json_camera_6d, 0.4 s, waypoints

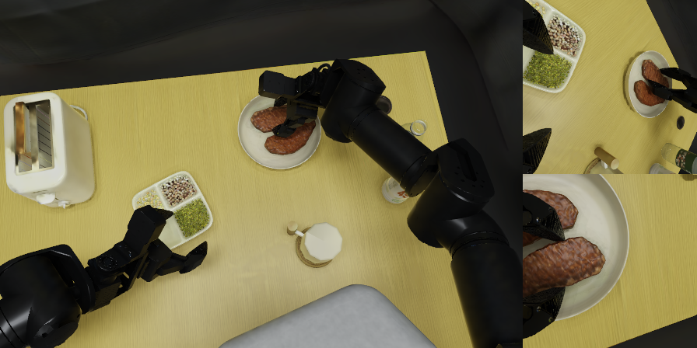R 36 -144 1069, -41 13 90, 6 -98 17, 59. L -149 112 886, 45 -26 85, 76 61 -22, 91. Camera 1017, 0 -26 -96
{"right": {"position": [0.036, -0.144, 1.069], "rotation": [-0.911, -0.124, -0.392, 0.061, -0.984, 0.169], "gripper": 0.059}, "left": {"position": [-0.149, 0.112, 0.886], "rotation": [0.461, -0.752, -0.471, 0.763, 0.607, -0.223], "gripper": 0.091}}

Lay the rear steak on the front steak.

{"right": {"position": [0.034, -0.151, 1.045], "rotation": [-0.909, -0.122, -0.397, 0.056, -0.983, 0.175], "gripper": 0.050}, "left": {"position": [-0.150, 0.112, 0.887], "rotation": [0.470, -0.754, -0.459, 0.761, 0.609, -0.223], "gripper": 0.092}}
